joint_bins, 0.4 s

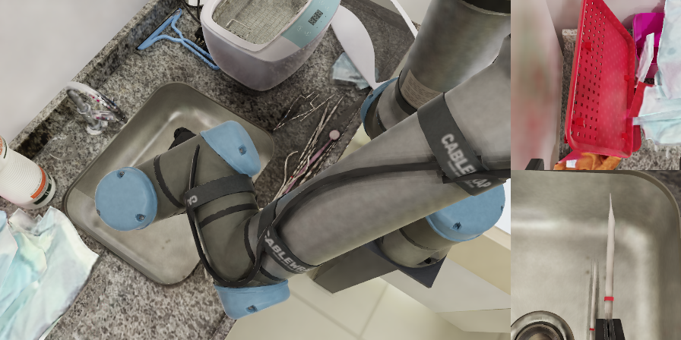R joints -37 -98 -128 -65 73 143, 369 -165 153, 2 -47 -88, -100 -5 0, 5. L joints -45 -53 -111 -85 71 41, 372 364 538, 50 0 -87, 0 -100 0, 88. Camera 157 4 874, 20 -30 -93, -83 -55 0

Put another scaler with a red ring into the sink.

123 66 129 191 126 123 1 128 128 128 128 128 128 255
